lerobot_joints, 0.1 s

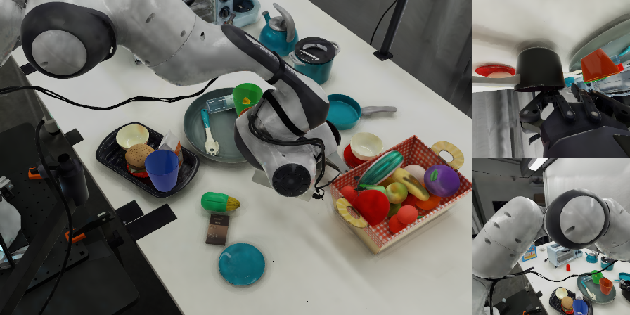R joints -21 46 -10 -97 87 119 -123, 688 -176 94, 59 62 -52, -61 76 21, 38. Camera 102 -756 982, 37 51 -78, 81 -58 0
{"j1.pos": -20.6, "j2.pos": 45.8, "j3.pos": -9.6, "j4.pos": -97.2, "j5.pos": 86.8, "j6.pos": 118.6, "j7.pos": -122.8, "grip.pos": 43}

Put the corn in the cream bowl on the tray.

{"j1.pos": -20.8, "j2.pos": 43.1, "j3.pos": -10.4, "j4.pos": -98.3, "j5.pos": 85.3, "j6.pos": 117.5, "j7.pos": -121.1, "grip.pos": 43}
